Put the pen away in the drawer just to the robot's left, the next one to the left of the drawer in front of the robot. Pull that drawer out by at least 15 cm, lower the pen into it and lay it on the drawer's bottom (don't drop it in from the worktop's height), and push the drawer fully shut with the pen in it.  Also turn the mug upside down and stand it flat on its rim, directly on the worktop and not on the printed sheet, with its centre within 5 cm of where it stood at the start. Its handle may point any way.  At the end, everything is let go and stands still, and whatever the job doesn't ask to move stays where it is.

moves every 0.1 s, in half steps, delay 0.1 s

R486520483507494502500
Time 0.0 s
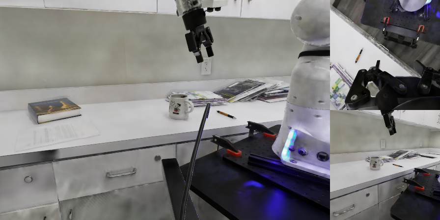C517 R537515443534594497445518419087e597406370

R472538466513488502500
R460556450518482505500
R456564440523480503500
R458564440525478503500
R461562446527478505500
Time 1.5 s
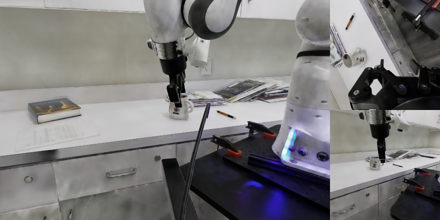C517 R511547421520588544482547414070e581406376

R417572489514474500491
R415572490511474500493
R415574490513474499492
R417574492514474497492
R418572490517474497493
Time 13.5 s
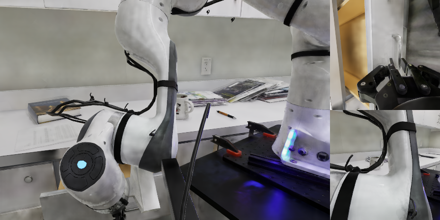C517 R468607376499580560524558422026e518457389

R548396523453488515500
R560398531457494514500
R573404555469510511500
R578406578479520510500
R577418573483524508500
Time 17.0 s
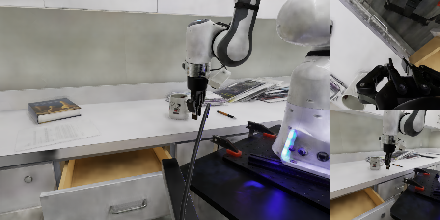C517 R533569452506598518447518417031e578411405

R532490541494518508500
R533490546496518510500
R536490551496518510500
R544488563494522511500
R533490551496516510500
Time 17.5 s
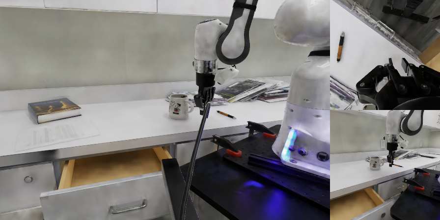C517 R543568461506599513436513424031e582411406

R533490557497516508500
R532490561497518508500
R539490571497522508500
R526492558497518506500
R530494560496518504505
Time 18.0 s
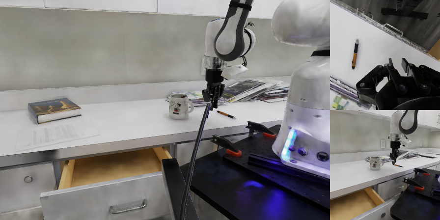C517 R553566472504599510427510432031e585411407

R530496563494518506505
R537498573493522507500
R526502561494516506500
R529506564494518506500
R529508567491520506500
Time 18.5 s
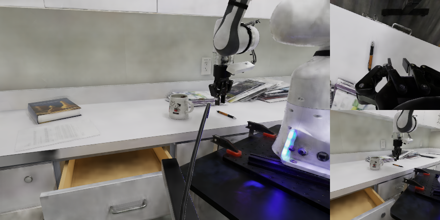C517 R563563481504600507420507441036e588411409

R534508573490522507500
R527508565493518507500
R523510561494516506500
R518512553494514506500
R513512548494512506500
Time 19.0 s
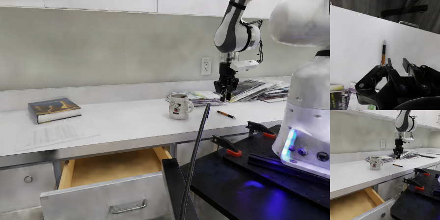C517 R571562490503600503414504450036e591413413

R511510545494512506500
R509512541496510504500
R505512537496508504500
R502512531497508506500
R501512530497508506500
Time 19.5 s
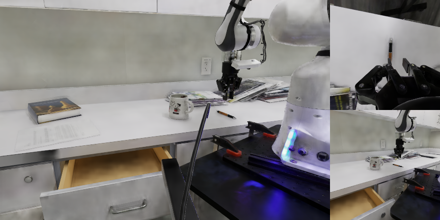C517 R575562495502600502411503454036e592414415

R501512530497506506500
R501512530496506504500
R497512525497506503500
R494512523
R491512517
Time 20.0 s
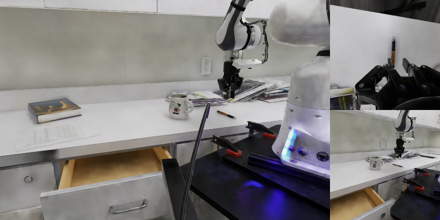C517 R577562498502600501410502456036e593415417

R488512514
R488512514
R488512514
R490512513
R491510508
R493506504
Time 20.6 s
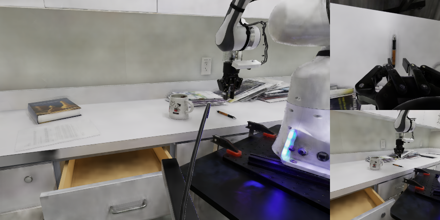C517 R576563499501600500410501457036e593416419

R493500501
R496498499
R497496497
R500496497
R503496497
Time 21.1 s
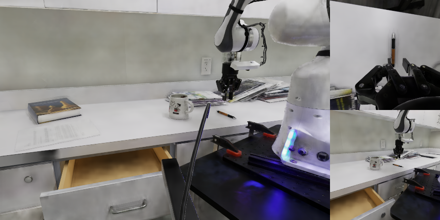C517 R575564500500600500410500457036e593416420

R503496497
R503496497
R503496497
R503496497
R503496497
R503526497500496500500
R503552497500494500500
R500566497500492500500
R499578501501492501500
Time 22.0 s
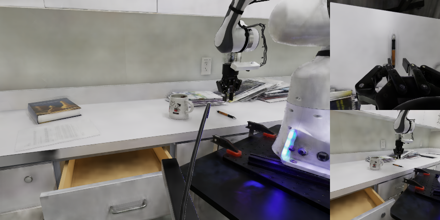C517 R576567499501600499410500457036e593417422

R497578506503492503500
R497570508504494501500
R497560511504494501500
R497550514503496500500
R494542517
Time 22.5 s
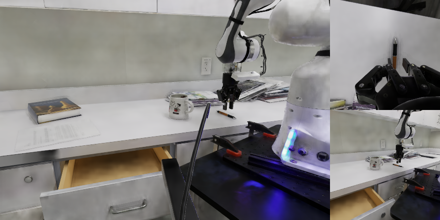C517 R576577497500600498411499455036e593422428

R494538517
R494530517504496501500
R496532515504496501500
R497532514506496500500
R497532514
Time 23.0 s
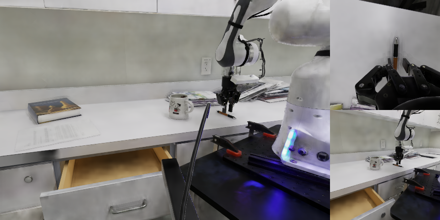C517 R576580498500600498411499455036e593424431

R496530513
R494524511
R496520513
R496518513
R496516513
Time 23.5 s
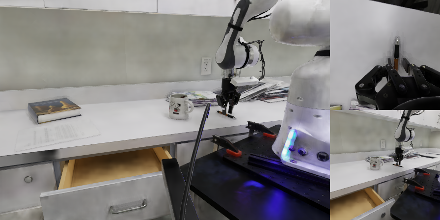C517 R576581498501600499411500455036e593425432

R497516511
R497516508
R497512506
R499508504
hold
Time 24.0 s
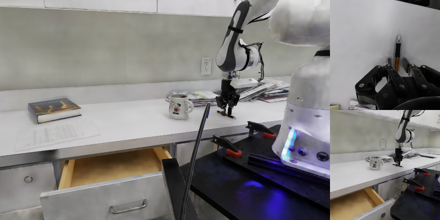C517 R575584499500600500411500454036e593426434

hold
R500496500
R501496499
R501496499
R500496497
R500496497
R500496497
R500496497
R500496497
R500496497500500500464
R500496497500500500464
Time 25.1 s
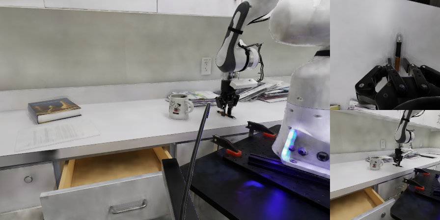C517 R575584500500600500411500454033e593427434

R500496497500500500467
R500496497500500500476
R500496497499500501485
R501496496499500501488
R501498496499500501488
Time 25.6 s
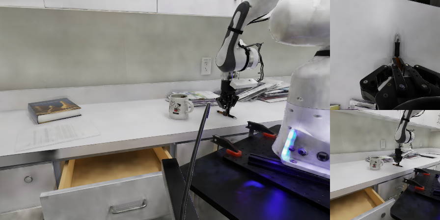C517 R575583500500600501411500454012e593427434

R501498496499500501488
R500498494
R500500494
R501500496
hold
R501468499
R499436499
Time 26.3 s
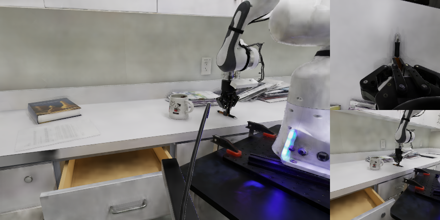C517 R576583499500600500411500454012e594425432

R502398493500504500490
R504372487501508499490
R503358475501514499490
R501356463501518499490
R478376449501520499490
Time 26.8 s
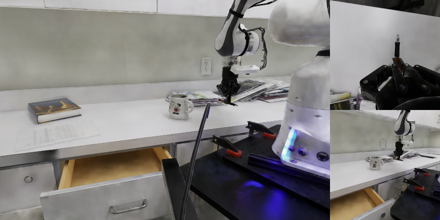C517 R575563498500600499408499461012e593416419

R457398441501522499490
R436430437501522499490
R423456438501522499490
R422472445503522500490
R419482451501520501490
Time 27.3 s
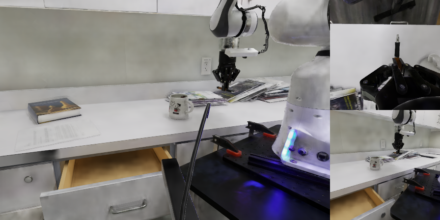C517 R565549487501600499404500471011e588409402

R416486454501520501490
R414488455501520501490
R433490468501516501490
R431490469503516500490
R427490468503518500490
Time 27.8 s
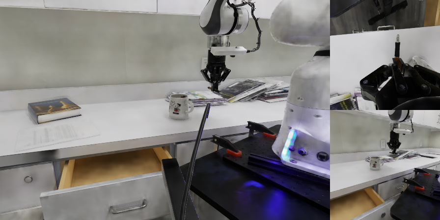C517 R552548479501600499402501480011e585407396

R416490462503520503490
R431490469503516503490
R427488468503516503490
R426488466501516501490
R414488461501518501490
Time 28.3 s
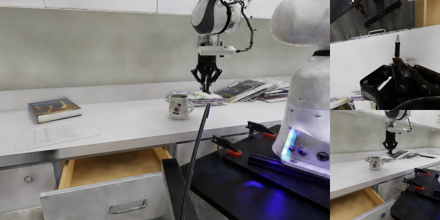C517 R540548471501600499401501488011e583407393

R428488469501516501490
R424488468503516503490
R421486468503518503490
R410488462503518503490
R424488471501514501490
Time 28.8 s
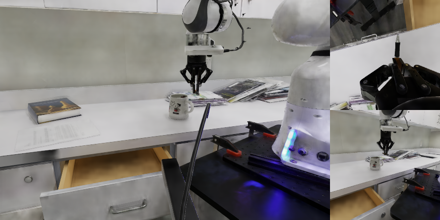C517 R528547464501600499400501497011e581407390

R420486469501516501490
R416484470501516501490
R404484467500518503490
R418486476500514503490
R414490475500514503490
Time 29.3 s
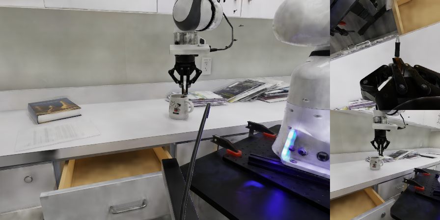C517 R516546455501600500400501505011e579407389

R411494472500516503490
R400498466500518503490
R416500473500514503490
R414508469499514501490
R411514466499516501490
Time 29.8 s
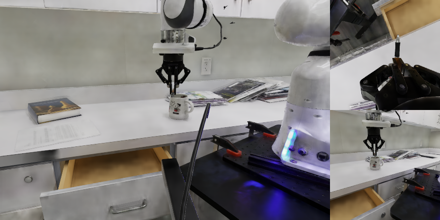C517 R505545448501600501401501513011e577407389

R404518459497516503490
R399526450497518503490
R400532446497518503490
R400538446497518503490
R405546445497520506490
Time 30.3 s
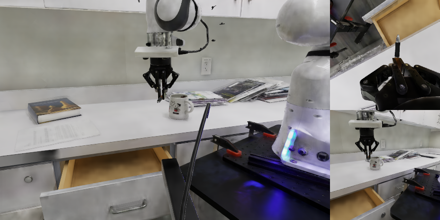C517 R494548438503600502403502523011e573409394

R407554442497520506490
R410560442497520506490
R426548461497514506490
R427552462496514507490
R427554459498516507490
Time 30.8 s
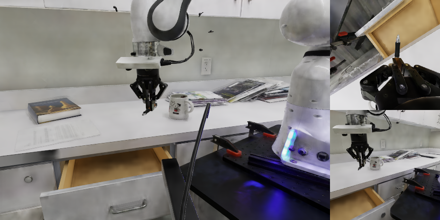C517 R484556427503600501405503531011e567413401

R422562451498518507490
R430554457497514506490
R431560455497516506490
R431568458499516504490
R429576455500518506490
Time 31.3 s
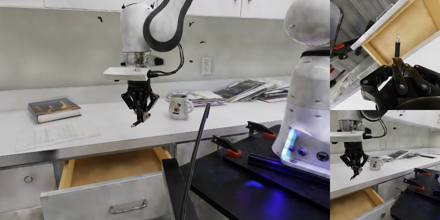C517 R478563418503600501408502539011e559417406

R433592457499516504490
R438604462497512506490
R445608472499508504490
R455616485499506504490
R460620494499504504490
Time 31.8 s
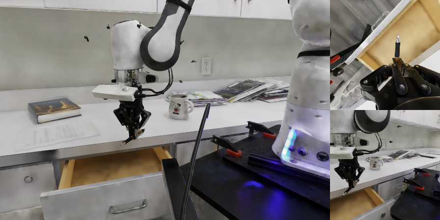C517 R472577411502600501410502544011e548425409

R465624498499504504490
R469600500
R472602500
R472606500
R473616501
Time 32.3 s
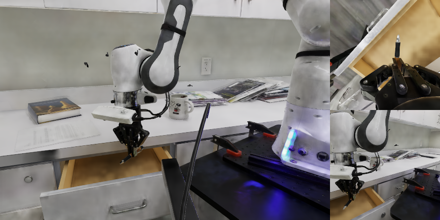C517 R471592411502600499411502545011e538435412

R476600498
R477604497
R477602500
R479600501
R480594500
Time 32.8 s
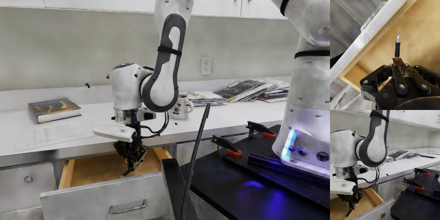C517 R470606411502600499411502546011e531445413

R482584498
R483574500
R483564500
R484558501
R487552501
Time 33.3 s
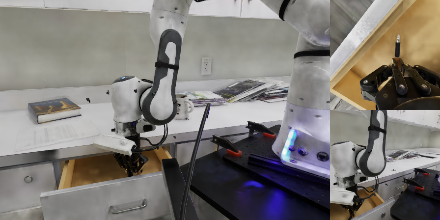C517 R470614411502600499411503546011e527452413

R487550501
R489550500
R489548500
R490544498
R490542498
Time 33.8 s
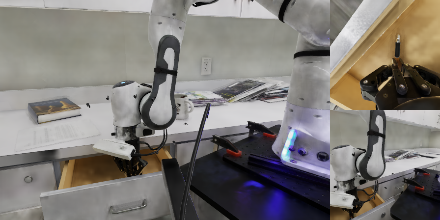C517 R469617411502600499411502546011e525455413

R492538500
R492534500
R493532498
R493532498
R494528497
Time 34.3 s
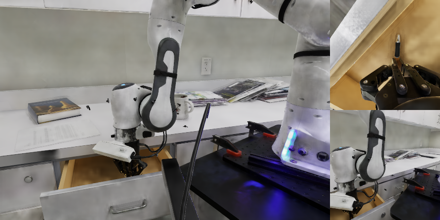C517 R469619411501600499411501546011e524457413

R496522499
R496512499
R497502503
R499496504
R500496503
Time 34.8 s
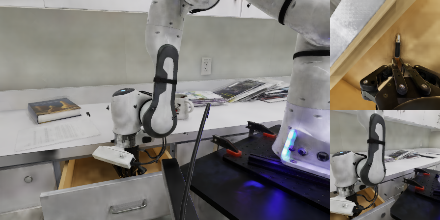C517 R468623411500600500411500546011e522460412

R503496500
R504496499
R504496499
R504496499
R504496499
R504496499
R504496499
R504496499500500500516
R504496499500500500516
R504496499500500500516
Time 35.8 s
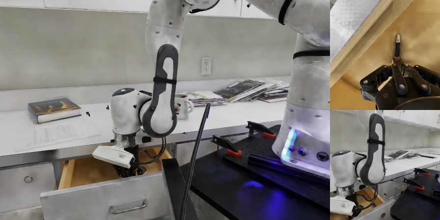C517 R468623411500600500411500546019e522460412

R501496499500500500509
R501496499
R500496500
R500496500
R500496500
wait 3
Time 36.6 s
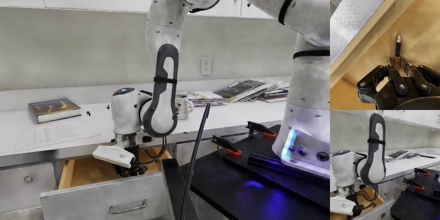C517 R468622411500600500411500546028e523459412

R500462500
R500426500
R500394500
R506372500
R511364500
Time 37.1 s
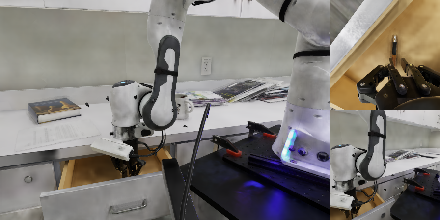C517 R466612411498600501411498546028e527451411

R517362500
R526374469497498494484
R536388440497498494484
R539422414502486493483
R538450402504474490492
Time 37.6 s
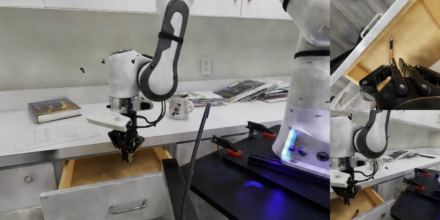C517 R468590405498600501411498545012e536435407

R531472420507474490500
R521488421510470490500
R514496422511466492500
R509500438511470492500
R508502434513470493493
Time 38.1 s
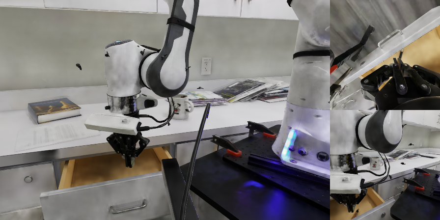C517 R473587388502600505404501527008e537430398

R507504432516466493493
R504504446514472495495
R501524458511480495500
R498544469510486496500
R493572487506492497500
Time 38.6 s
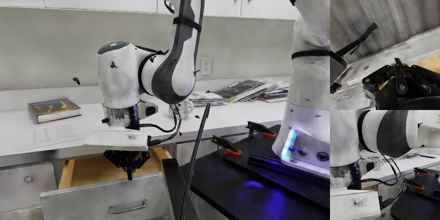C517 R476589376504599512401502511000e534431390

R489598494504496499499
R480590497
R470570515
R461546532
R453528552501496501499
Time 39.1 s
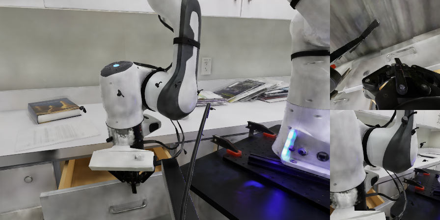C517 R477599377505599514401504510000e529436388

R451518564503492500499
R452518577510482496499
R453518590517474492499
R455518586520476492499
R450518598523474492499
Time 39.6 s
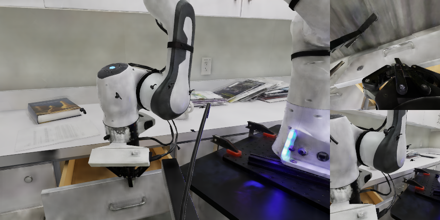C517 R473600387505598519400504502000e527438390

R446516605527470490499
R451516590523474492499
R448516595526472492499
R446514600527470490499
R452514586524472490499
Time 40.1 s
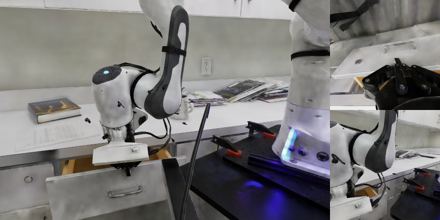C517 R469600402504595532401508489000e526440390

R449514591526472489499
R449514591526472489499
R451514587524472490499
R452514580518480493499
R455514571514486495499
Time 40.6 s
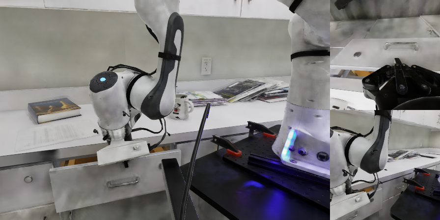C517 R465600414503590543404514477000e524443389

R461514563509490494499
R465514548507492496499
R468514542506494494499
R471514539504494496499
R474514539504494496499
